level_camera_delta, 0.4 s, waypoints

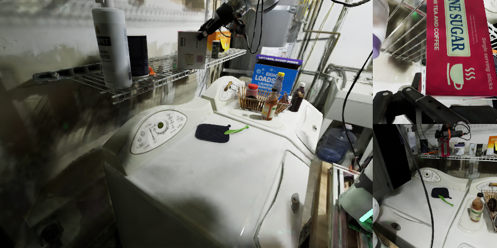R 45 73 840, -76 64 -8, 10 0 -99, 84. Camera 499, 3 51 86, 100 -6 0

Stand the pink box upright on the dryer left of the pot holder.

R499500505499503500500
